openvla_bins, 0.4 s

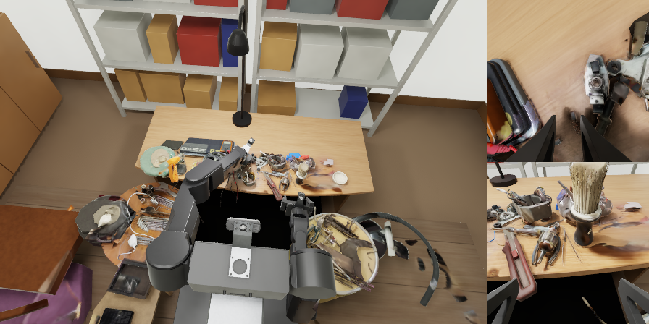R 250 173 1341, 7 -55 83, 99 11 -1, 99. L -7 -25 1509, 8 9 99, 79 60 -11, 25. Camera 1283, 2 -56 -83

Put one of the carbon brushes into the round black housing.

128 128 128 128 128 128 252 129 128 128 128 128 128 61
